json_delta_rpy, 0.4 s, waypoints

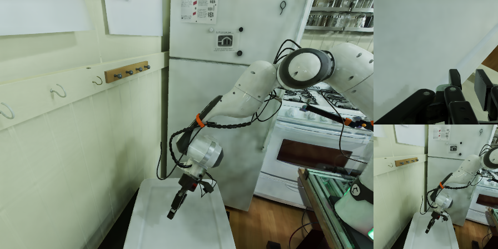R 625 93 -242, 27 70 -66, -4 70 71, 20. Camera 484 542 395, 20 -87 -45, -96 -26 6

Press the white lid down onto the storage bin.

{"arm": {"position": {"x": -62.4, "y": -7.3, "z": 83.8}, "rotation": {"roll": 0.2, "pitch": 2.5, "yaw": -1.0}, "grip": 0.89}}
